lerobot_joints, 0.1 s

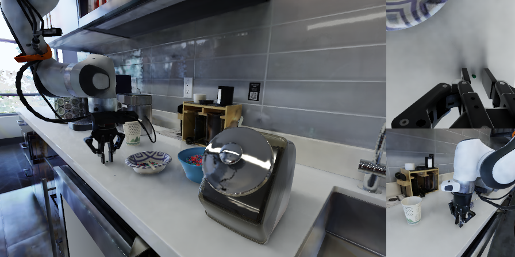R joints 1 0 16 -147 -1 148 -54, 430 131 13, 1 0 -100, -94 33 0, 24. Camera -6 -442 280, 86 46 -22, 48 -88 3
{"j1.pos": 0.5, "j2.pos": 0.3, "j3.pos": 16.2, "j4.pos": -146.8, "j5.pos": -1.2, "j6.pos": 147.6, "j7.pos": -53.8, "grip.pos": 27}

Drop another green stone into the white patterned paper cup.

{"j1.pos": 0.5, "j2.pos": 0.2, "j3.pos": 16.2, "j4.pos": -146.8, "j5.pos": -1.2, "j6.pos": 147.6, "j7.pos": -53.8, "grip.pos": 0}
